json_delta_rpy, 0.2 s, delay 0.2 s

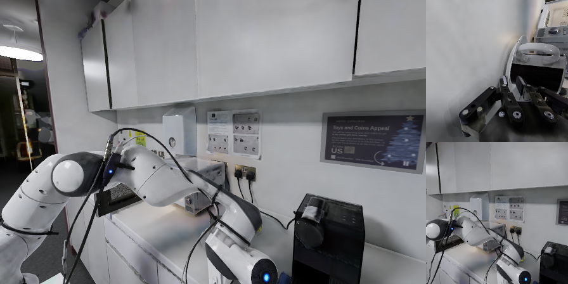R 522 -374 23, 57 65 -51, 35 37 86, 24. Camera -13 -704 541, 80 58 -13, 58 -81 -2

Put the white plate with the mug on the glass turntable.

{}
